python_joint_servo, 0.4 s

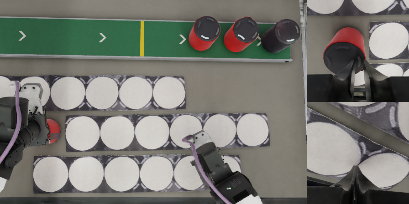R joints 30 76 37 -40 3 3, 169 -214 23, 16 6 -99, 45 -90 2, 0. L joints -8 84 65 -50 -3 -8, 297 272 117, 34 1 -94, 2 -100 0, 15. Camera 303 -12 878, 10 -3 -99, 1 -100 3
right.servo_j([0.515, 1.329, 0.638, -0.700, 0.046, 0.046])
right.gripper.move(0.000)
left.servo_j([-0.135, 1.470, 1.132, -0.873, -0.058, -0.140])
left.gripper.move(0.015)

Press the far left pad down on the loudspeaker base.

right.servo_j([0.508, 1.271, 0.729, -0.854, 0.033, 0.039])
left.servo_j([-0.146, 1.428, 1.139, -0.876, -0.067, -0.148])
